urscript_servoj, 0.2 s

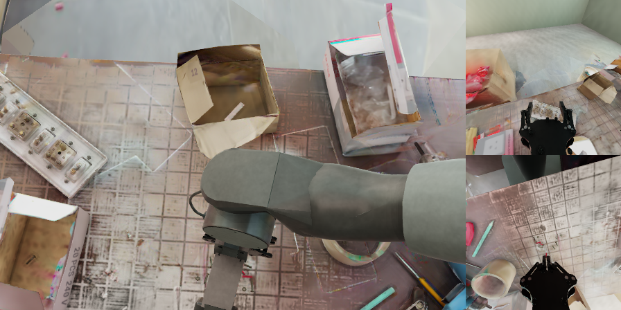R joints 107 13 -124 -104 13 1 58, 318 -16 37, 0 0 -100, 22 98 0, 1. L joints 12 64 -22 -125 -81 54 13, 471 333 212, 80 -23 -56, -26 -96 2, 70. Camera 149 -22 949, 31 3 -95, 9 -100 0
servoj([1.8669, 0.2296, -2.1700, -1.8064, 0.2342, 0.0247, 1.0133]) # right
rq_move(250) # right
servoj([0.2115, 1.1205, -0.3827, -2.1736, -1.4102, 0.9497, 0.2264]) # left
rq_move(0) # left

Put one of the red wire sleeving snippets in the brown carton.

servoj([1.8726, 0.2311, -2.1671, -1.8055, 0.2382, 0.0228, 1.0175]) # right
rq_move(255) # right
